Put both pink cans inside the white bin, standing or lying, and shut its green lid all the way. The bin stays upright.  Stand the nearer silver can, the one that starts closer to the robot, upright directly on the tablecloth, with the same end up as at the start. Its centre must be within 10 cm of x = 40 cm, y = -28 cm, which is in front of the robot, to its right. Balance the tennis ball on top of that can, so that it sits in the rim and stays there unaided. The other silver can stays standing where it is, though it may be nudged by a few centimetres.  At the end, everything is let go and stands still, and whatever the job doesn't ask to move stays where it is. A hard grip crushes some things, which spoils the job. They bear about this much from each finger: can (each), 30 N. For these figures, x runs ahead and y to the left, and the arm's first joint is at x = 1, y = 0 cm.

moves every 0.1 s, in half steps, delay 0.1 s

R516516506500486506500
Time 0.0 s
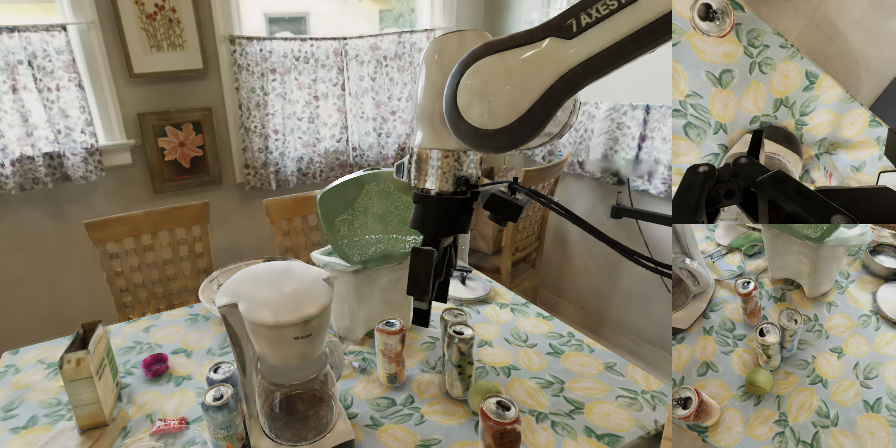C522 R528586372489598483455480413088e631481325

R531532511501470511500
R545546515501458517500
R552552516500454521500
R553552512502452525500
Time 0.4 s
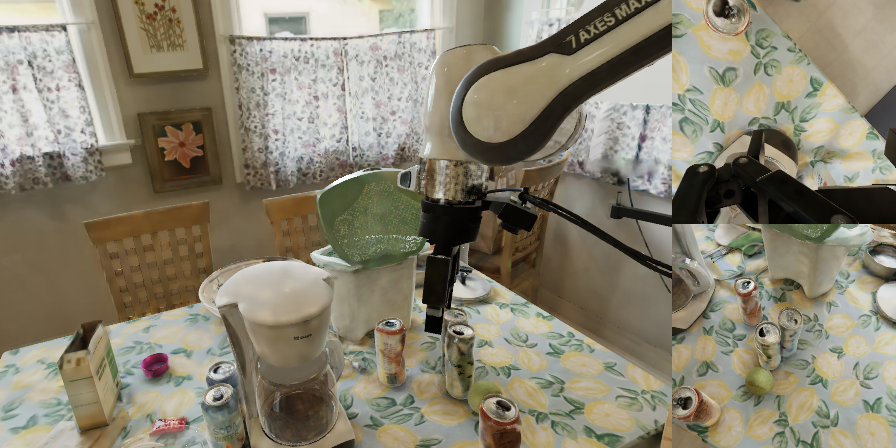C522 R532591375489598482468480407088e632481325

R552548508502450528500
R550546503502450528500
R548544502504450530500
R546544502504450530500
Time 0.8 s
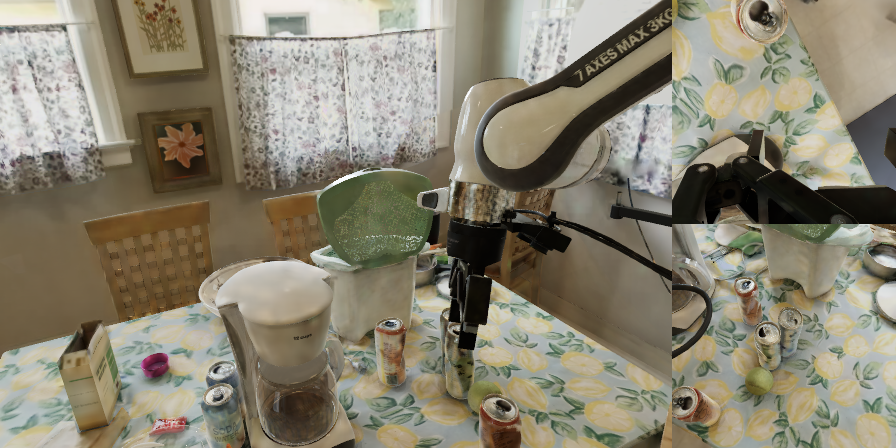C522 R540600378484596479493478403088e635482327

R543546503506450529500
R543546503506450529500
R541546504508452531500
R544544507507452532500
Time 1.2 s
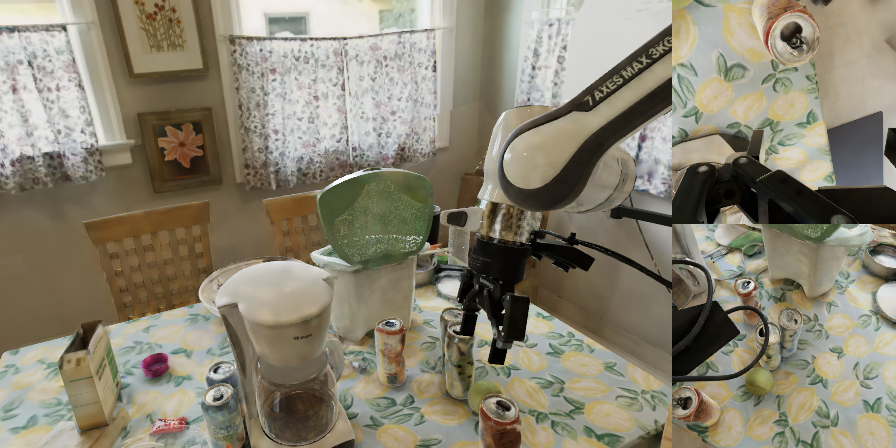C522 R548609380478595477520481404088e637482330

R545542510508452533500
R545542510508454533500
R539542510508456533500
R526530507506466526500
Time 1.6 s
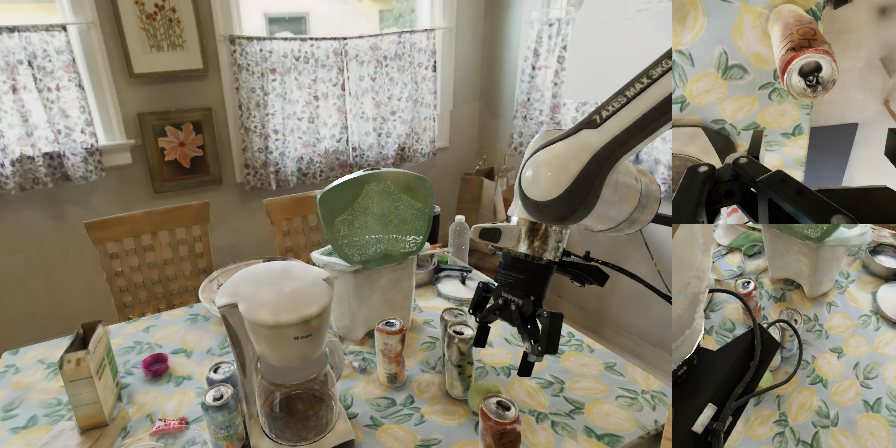C522 R557616383471592474544488411088e640483333

R511532502506476521500
R500532500505482515500
R494536498505486512500
R494536498505488510500
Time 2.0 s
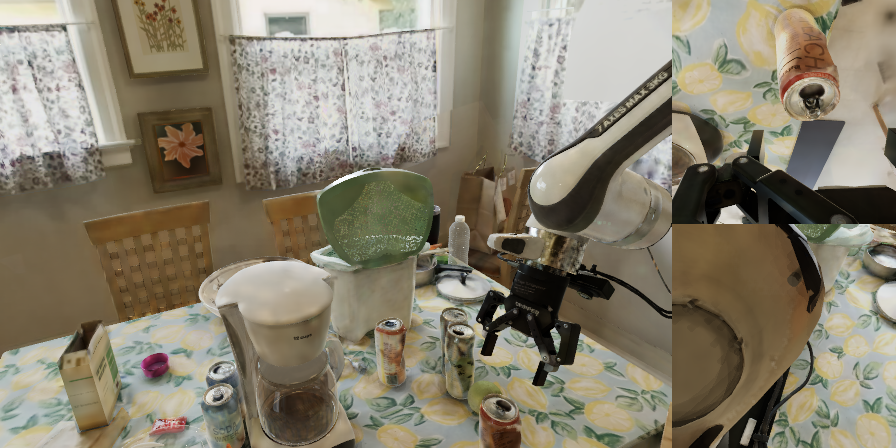C522 R560621383466589472555495417088e641484337

R496532502505490507500
R497526503503492505500
R497522503503492505500
R496520505505492507500
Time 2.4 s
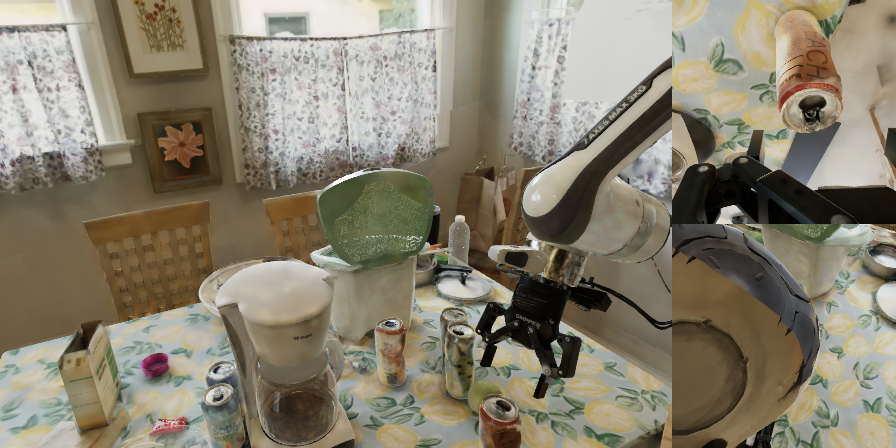C522 R560625382465589471559497419088e638483340

R495520506505494507500e468496515
R495516506503496505500e472498511
R496510507503496503500
R496506507
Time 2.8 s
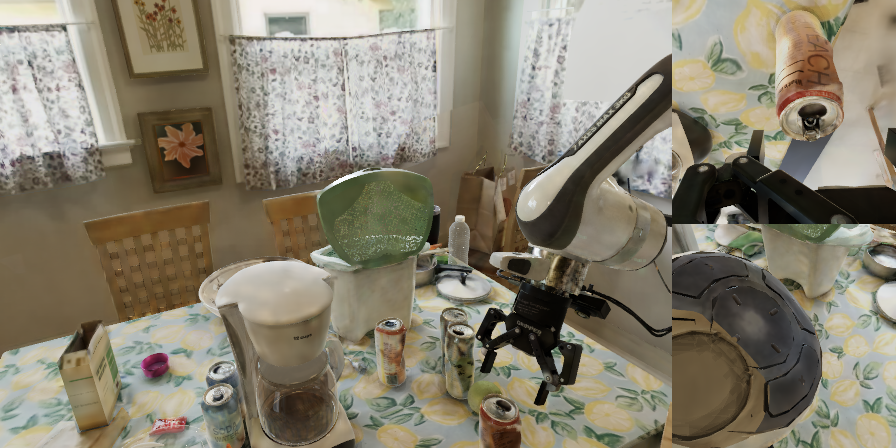C522 R560628381463588470561498420088e635483342

R492500509
R491498511
R491498511
R492498509
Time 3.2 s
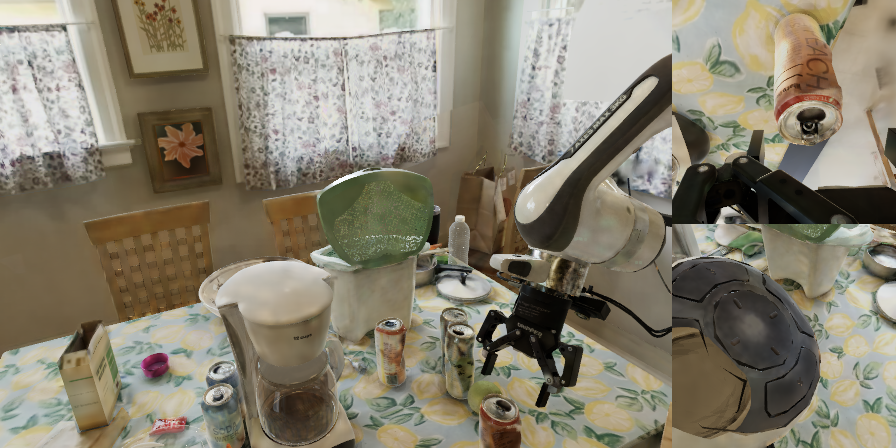C522 R560629382464588470561499421088e634483342

R495500506
hold
hold
hold
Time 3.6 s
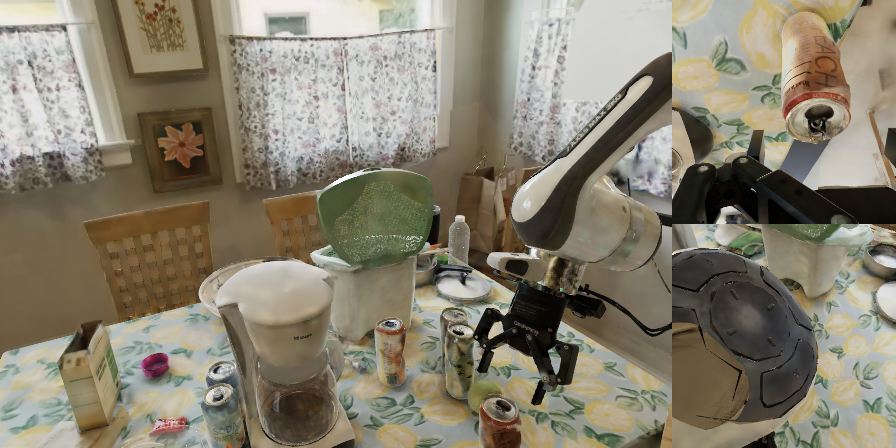C522 R559628382463588471562500421088e633483343

hold
hold
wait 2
R497510495
R491520492
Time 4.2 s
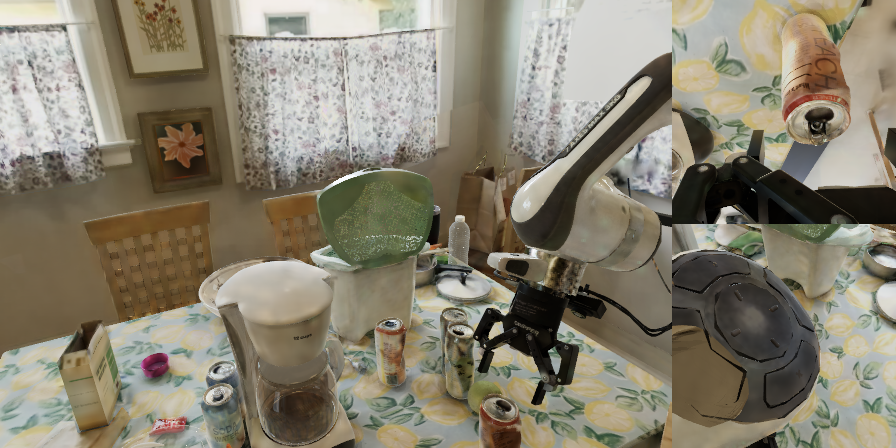C522 R560629383463588471562500421088e633483343

R491528489
R494530492
R497528495
R496526499
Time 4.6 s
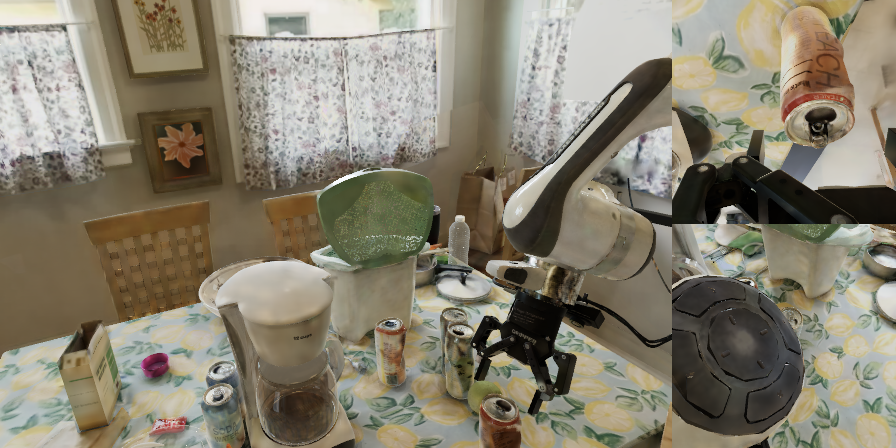C522 R558632381462588471561500421088e629483345

R496522499
R496522499
R497518500
R500514503501500498483
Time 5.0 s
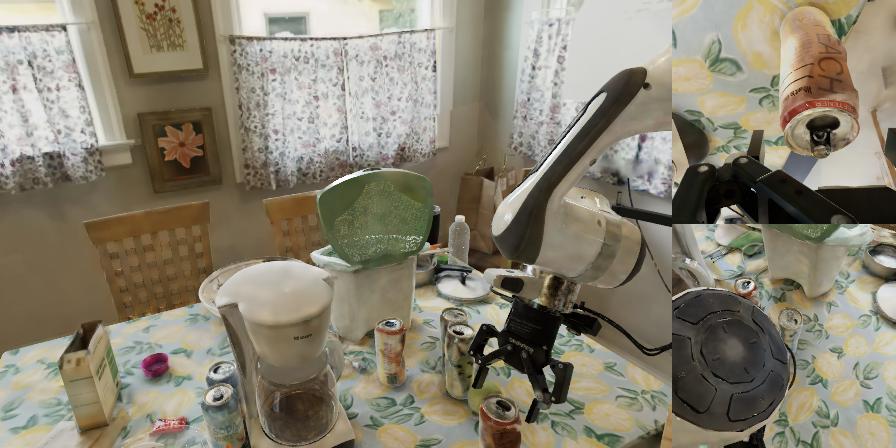C522 R557635380462588471561500421088e623483346

R502508504501500498483
R502504504500500500487
hold
hold
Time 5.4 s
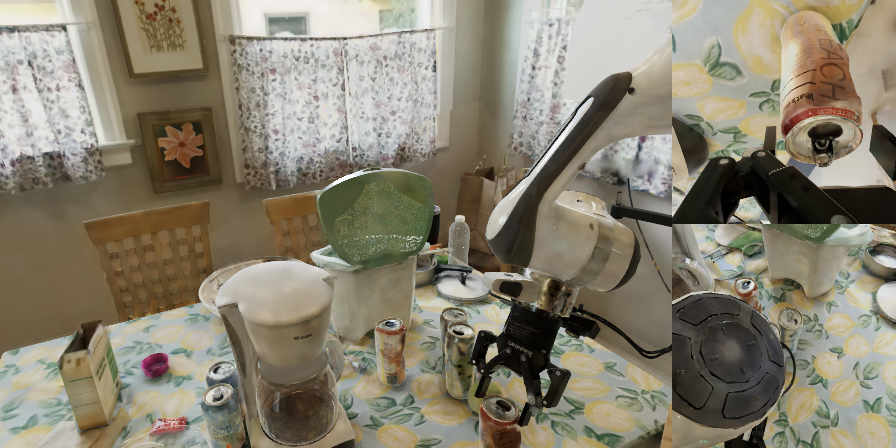C522 R557636380463588471561500421071e620483346

hold
hold
hold
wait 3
R500500497500500500486
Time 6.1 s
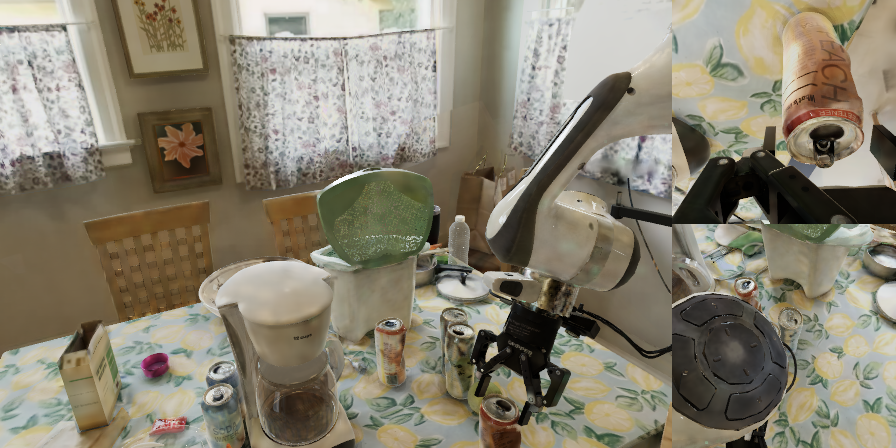C522 R557636380463588471561500421072e620483346

R500500497500500500486
R500500497500500500489
hold
hold
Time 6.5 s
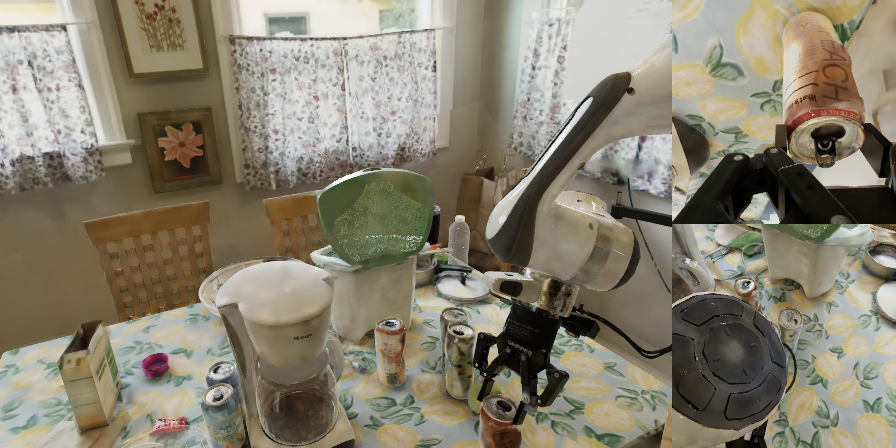C522 R557636380463588471561500421058e620483346

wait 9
R500500497500500500505
R501500498500500500505
hold
hold
hold
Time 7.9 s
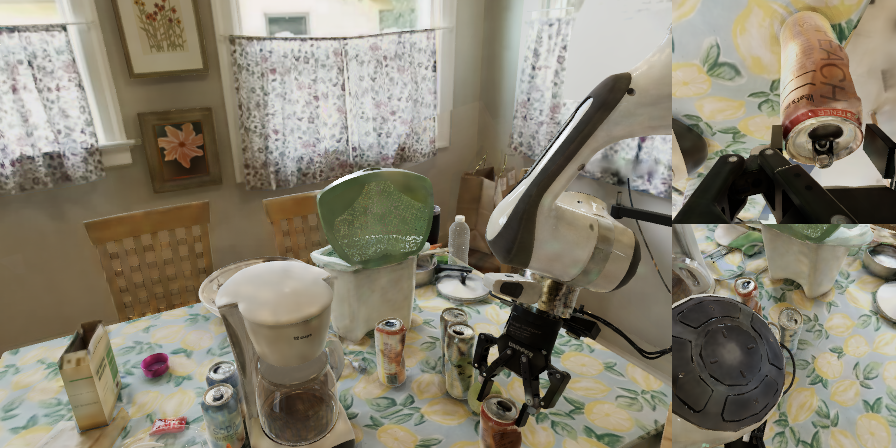C522 R557636380463588471562500421063e620483346

R497498503
R497498503
R497498503
R497498503
R497498503
R497498503500500500494
R497498503500500500494
R497498503
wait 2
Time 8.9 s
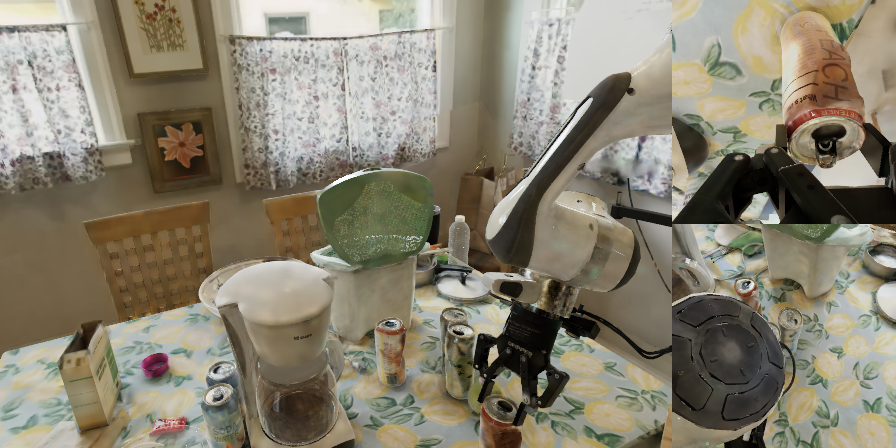C522 R557636380463588471562500421057e621483346

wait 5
R503462508
R507422517497502500500
R508388533495506503500
R507364543494512510500
R513362556494514513500
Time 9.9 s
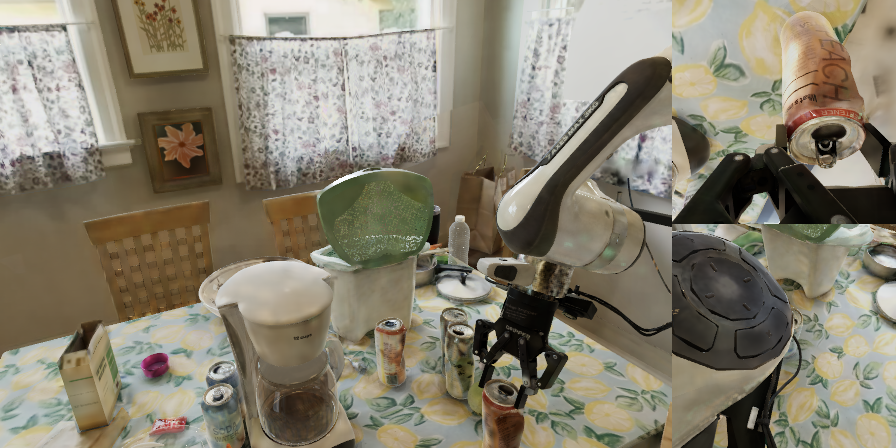C522 R558628384467590471562498422057e629483343

R517368563494514510500
R521382568492512506500
R522394572490512502500
R518430550493508499500
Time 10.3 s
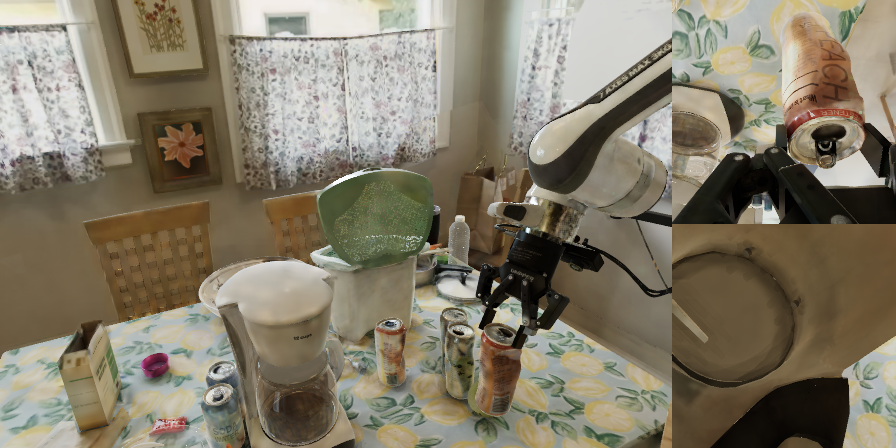C522 R560609395458586472556500417057e645484335

R515464526495504496500
R510492504494500495500
R508504491494498495500
R508504491495498493500
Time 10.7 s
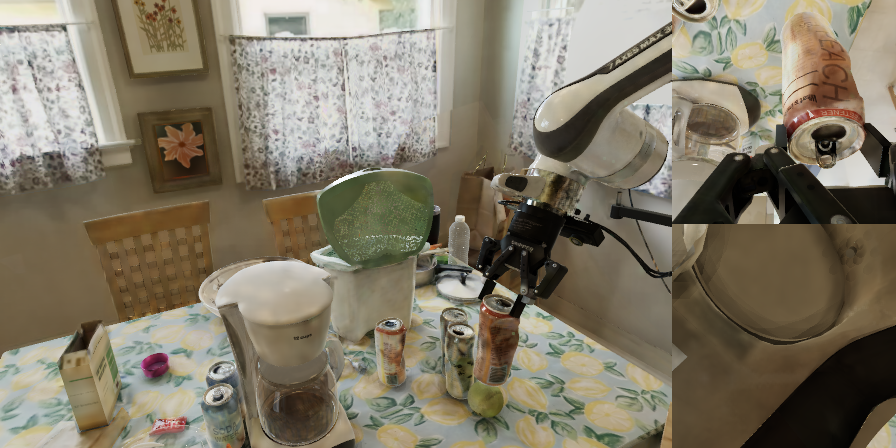C522 R561602401456585472554500416057e647485334

R508504494497498495500
R505504497
R504502498
hold
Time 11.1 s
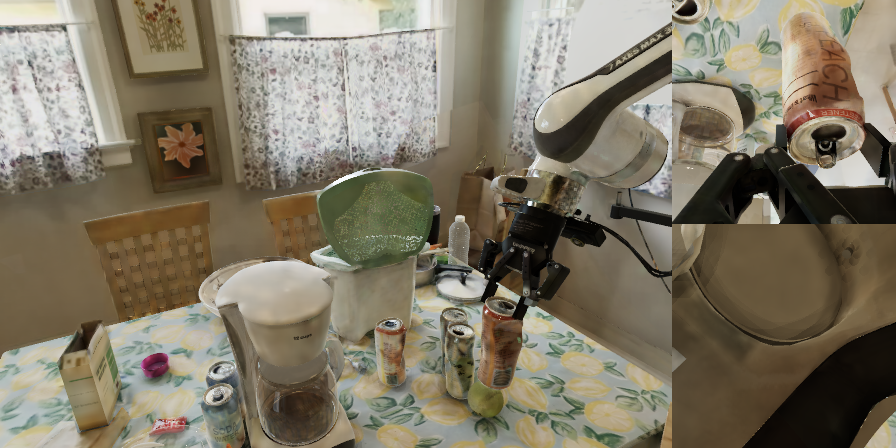C522 R562602400458586471554498416057e647485334

hold
hold
hold
hold
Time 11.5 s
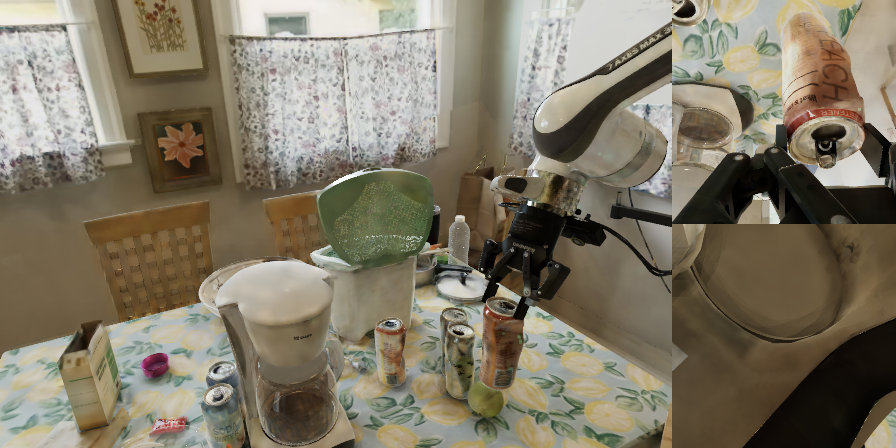C522 R562602400459586470554497416057e647485334

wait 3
R507470538499504502500
R514442576497508503500
R518432598497510503500
R520434602496510502500
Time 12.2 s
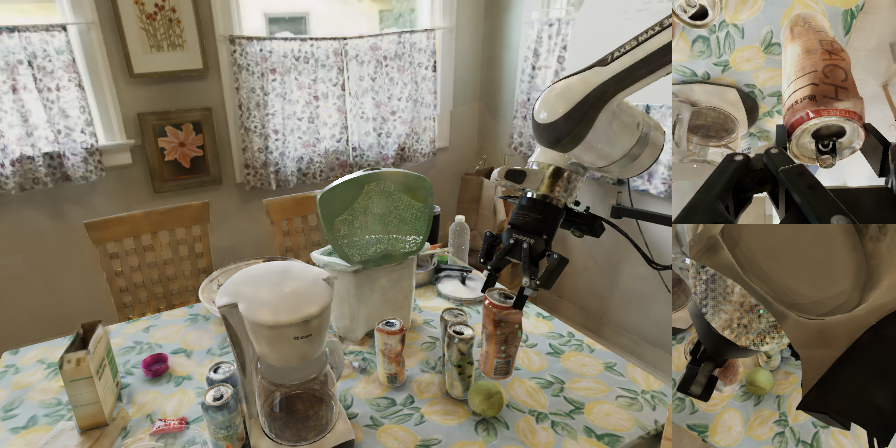C522 R563598405457585471553497415057e646485334

R518446595496508502500
R509466569497506500500
R502472571
R497474574497504503500
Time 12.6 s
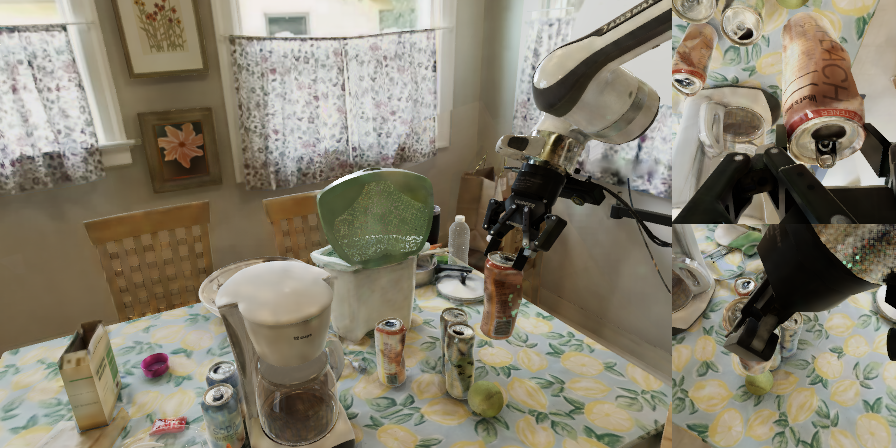C522 R567590418456585472548496413057e643484337

R498470585498504506500
R495476573499502507500
R499478578500502506500
R497478582500502506500
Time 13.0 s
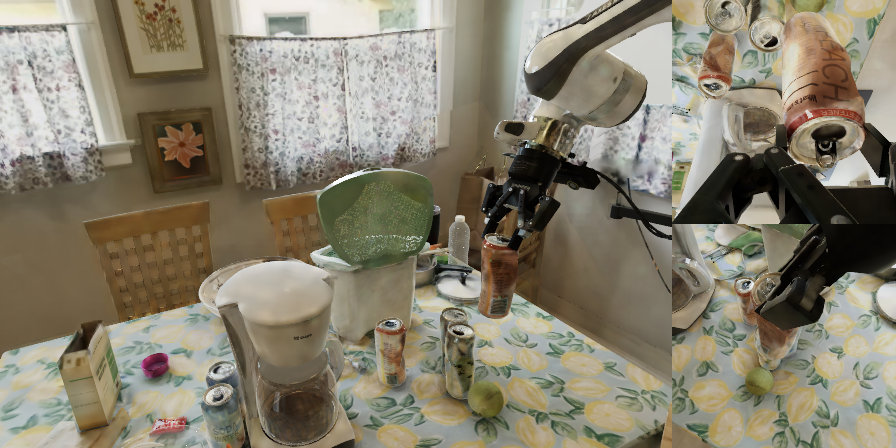C522 R569585428454585472545495411057e636483342

R498476594502502507500
R497482580503502505500
R498486585
R495488588503502505500
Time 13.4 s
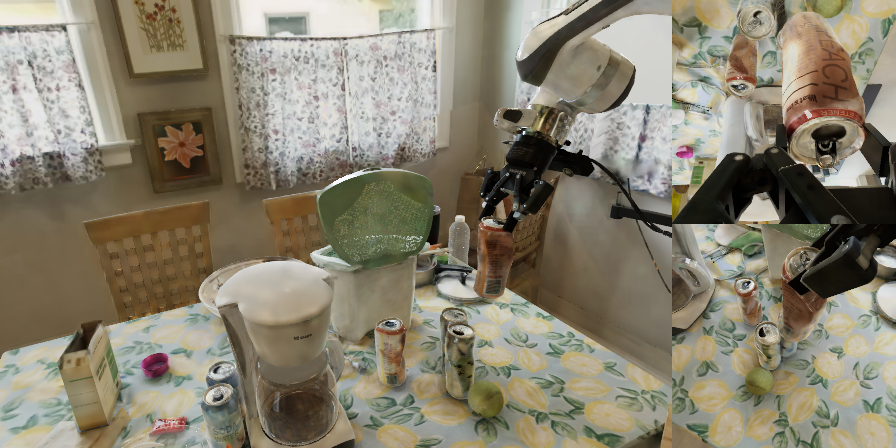C522 R570581439452584473542496410057e626483347

R496486600503502505500
R498492585
R501496591505502504500
R501498596505502504500
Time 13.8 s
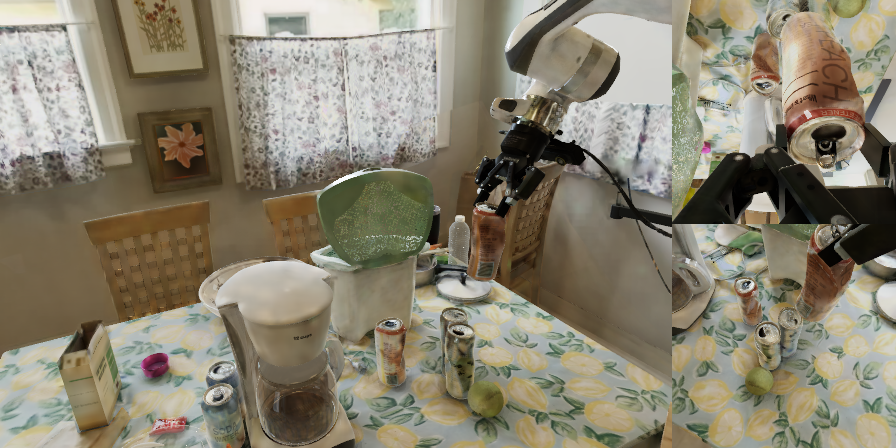C522 R570578450450583475540496408057e614485353

R505496607503504505500
R505500592503502505500
R501504594503504505500
R496504600503504508500
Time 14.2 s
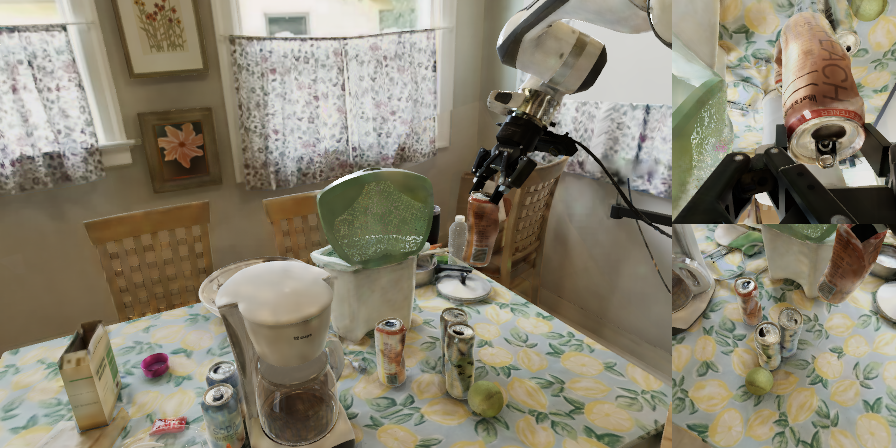C522 R571576462448582476537497407057e603490362

R494500608503506508500
R497502592503504508500
R495504594502504510500
R490502600501506511500
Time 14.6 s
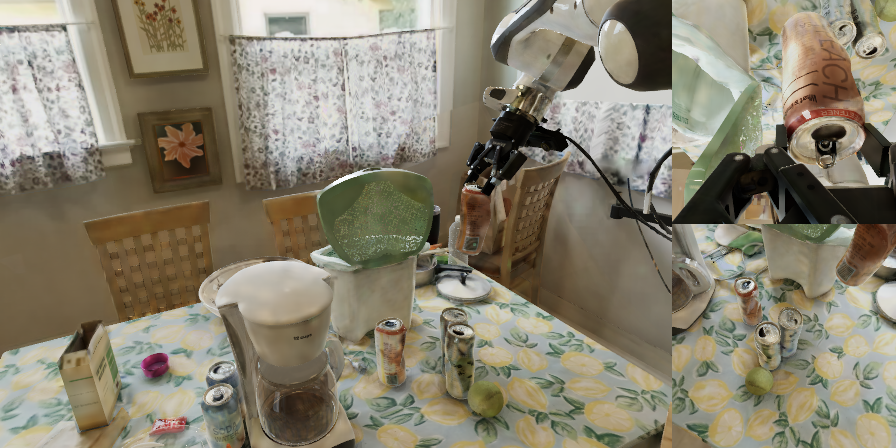C522 R571575474446581478534498406057e598497371

R488500611501510514500
R493502594501510511500
R486504596498512511500
R476502598497514513500
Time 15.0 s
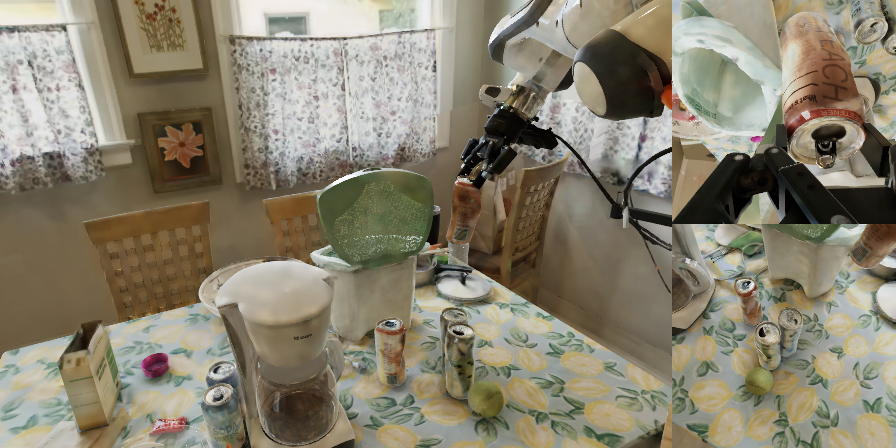C522 R569574485442579481531499405057e597505381

R468498607494516516500
R477500591495514515500
R469504587493516518500
R458506588490518521500
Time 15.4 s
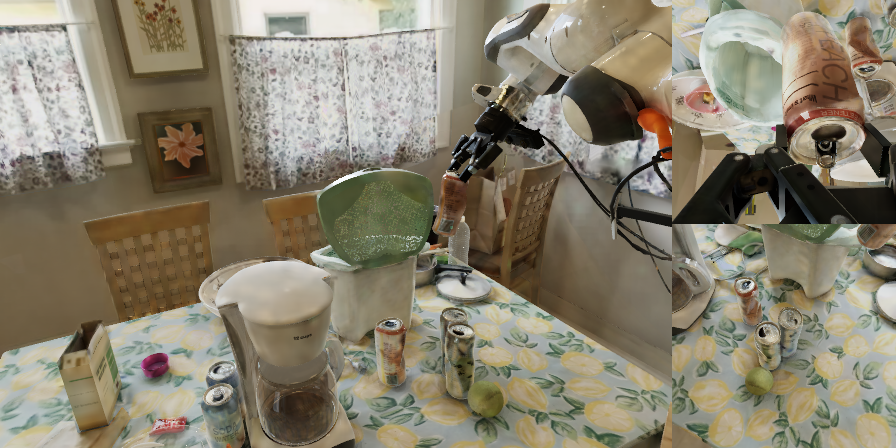C522 R565573496437575482525498403057e599514390

R446504593488522524500
R460504577491518519500
R454512569489518519500
R442514561486518522500
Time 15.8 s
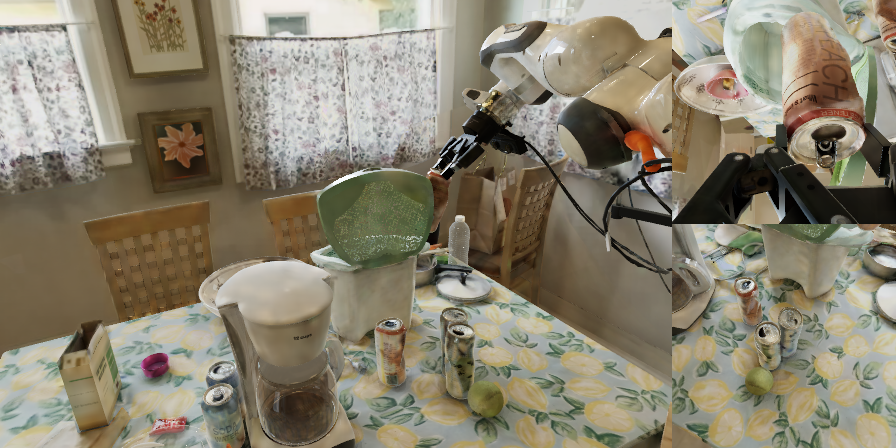C522 R557574506430569484517494402057e602523398

R427514563485522527500
R449512553490518521500
R451528548493516518500
R448536542491514516500
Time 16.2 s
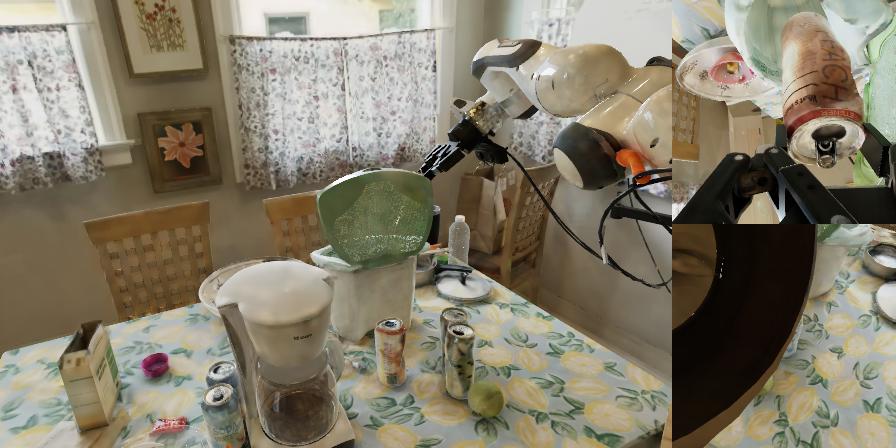C522 R547577509424562483512487402057e603532402

R438544539490516518500
R452536538494514516500e509552521
R461548530498510511500
R468556522502506507500
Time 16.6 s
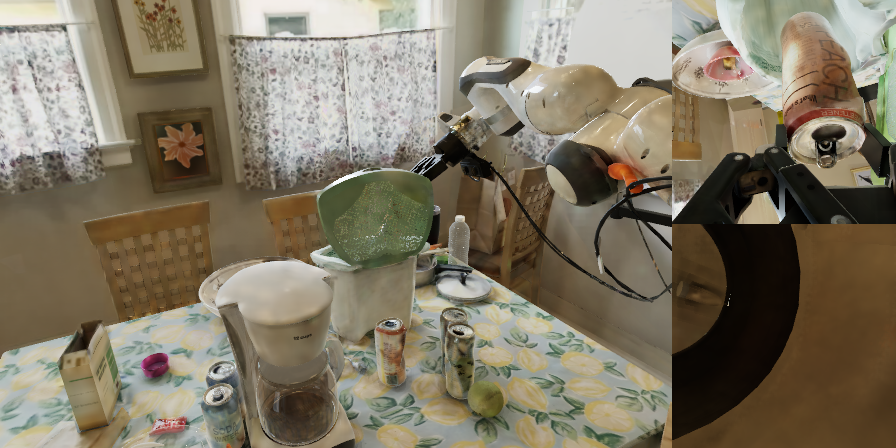C522 R537584510421558481510482402057e602538404

R469566518503504503500
R477556517506504502500
R475566510511498499500
R476572506517492496500
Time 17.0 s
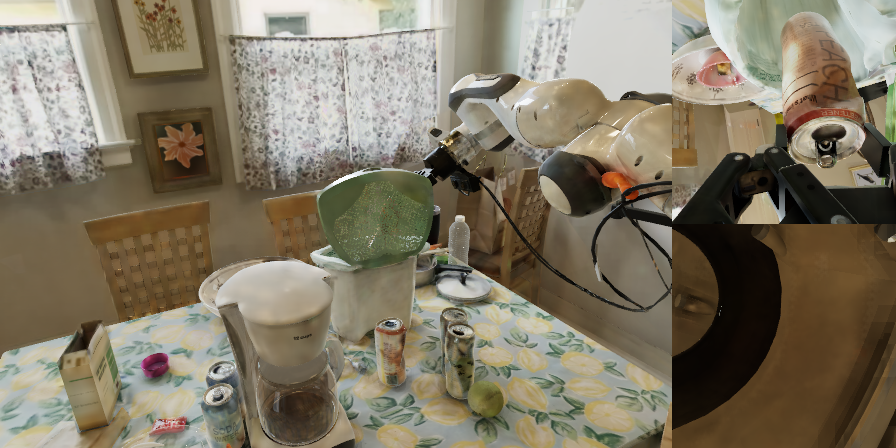C522 R531592508421557479511480403057e600542405

R476582500521488494500
R483568507518492494500
R482572506522488493500
R482576503528484492500
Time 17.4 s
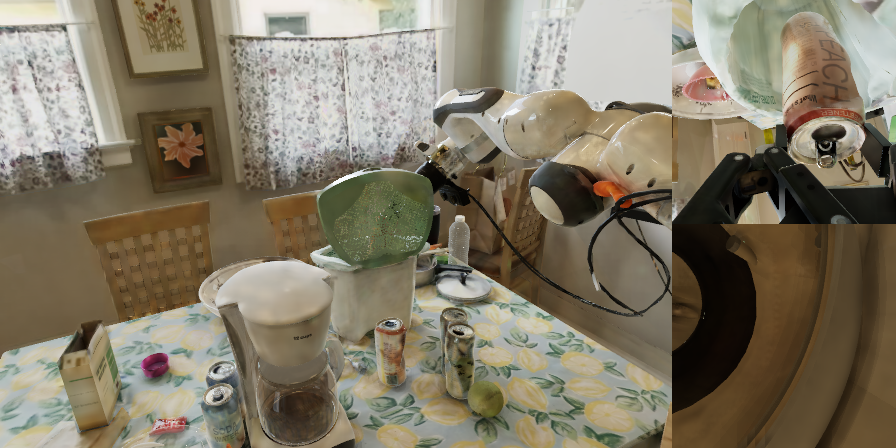C522 R525602505425561476518484403057e596545404

R485572505529484491500
R480582504528484492500
R480588504526484494500
R489580509522488496500
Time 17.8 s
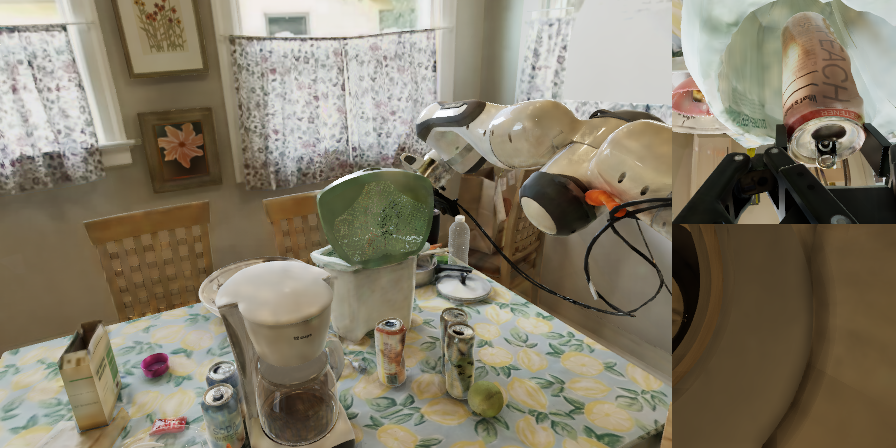C522 R520611502431567475528493404057e592548403

R495580515518494497500
R500576518514498499500
R506554524513500500500
R510536525511502502500
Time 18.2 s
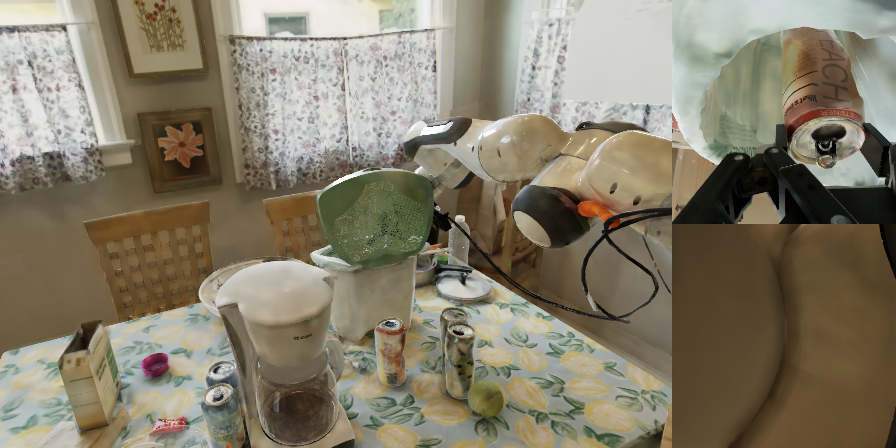C522 R516622499434570474534497406057e589551402

R512518529510504504500
R514508530510504504500
R513506527509504502512
R513506527507504504512
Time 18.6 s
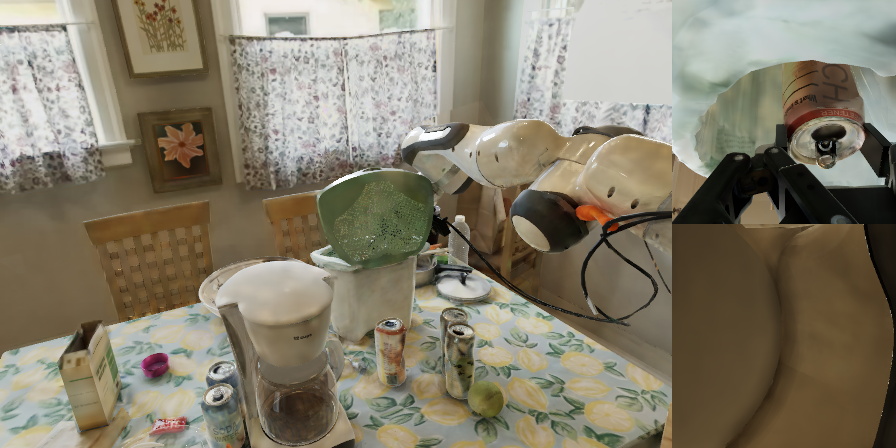C522 R516624499434571475534498406058e588553403

R513506522506504502509
R510506516
R505504510
hold
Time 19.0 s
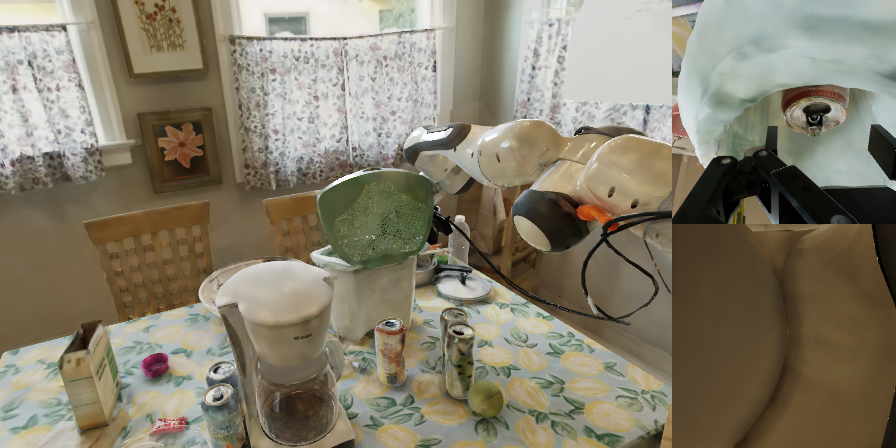C522 R518625502434572478533501406069e589553403

R493500499
R491496498
R493496499
R496498499
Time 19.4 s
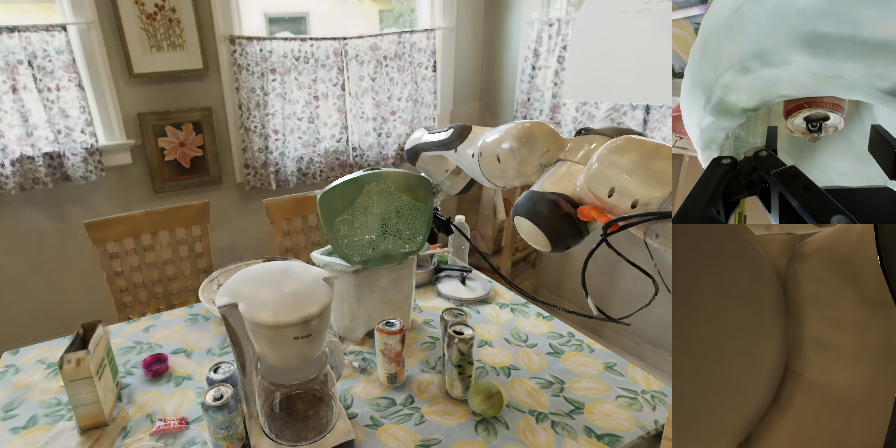C522 R518625503433571478532501405069e589553403

R505480507503500503500
R514462515505502504500
R527436524507504504500
R539414531509504505500
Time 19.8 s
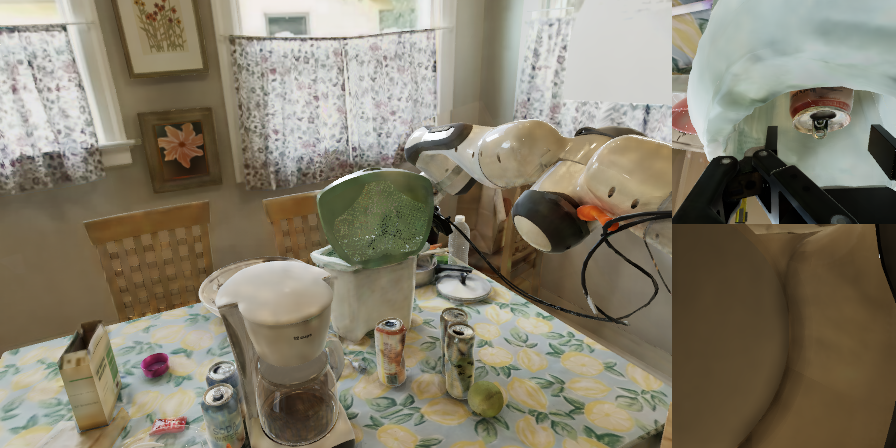C522 R518624504432571479532503405069e590553403

R551392536510506506500
R555382537512506508500e526422494
R558378534512506508500
R559382530512506508500
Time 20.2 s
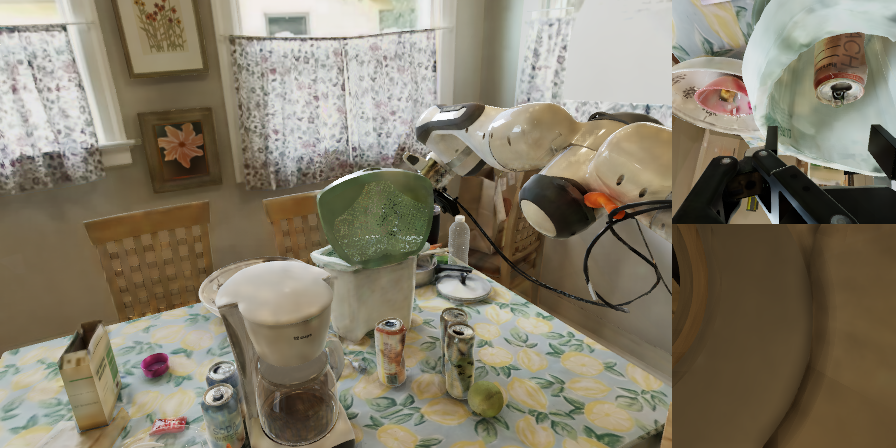C522 R523610511429570487529511405069e593547403

R544420514506504505500
R527458497
R512488484
R506504478
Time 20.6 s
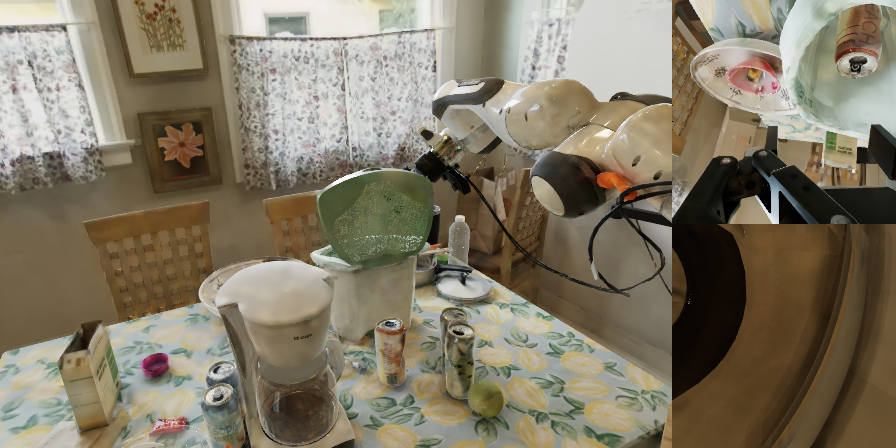C522 R529597517426567493525517405069e596542403

R506506481497498495500
R507504482497498495500
R507500485
R508498488
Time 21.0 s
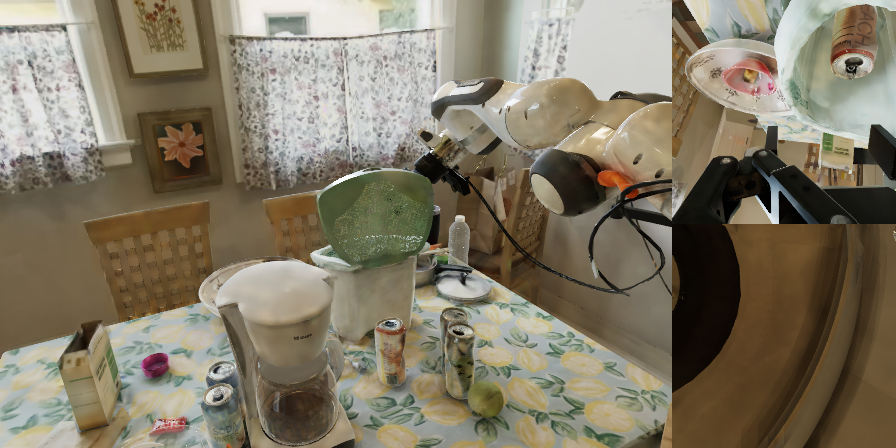C522 R529597515427568491526516405069e596541403

R507500492
R507502495
R504504498
R501504498
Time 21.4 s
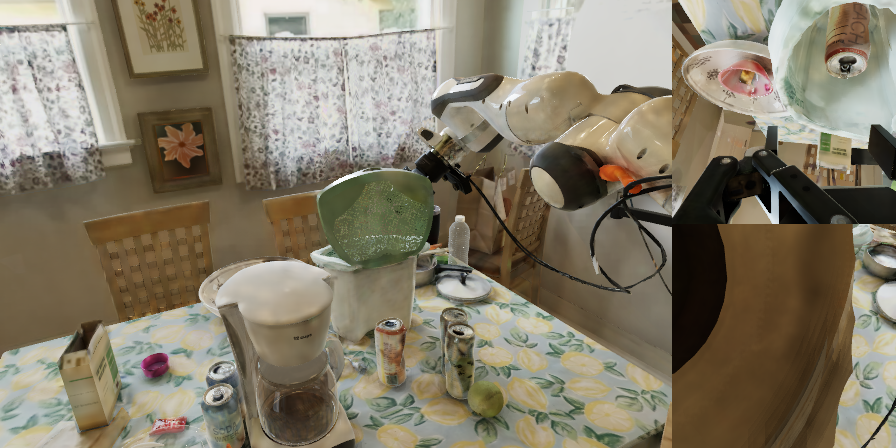C522 R530597514428568491526515405069e596539402

hold
hold
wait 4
R487468518501512490500
R474438533500526482500
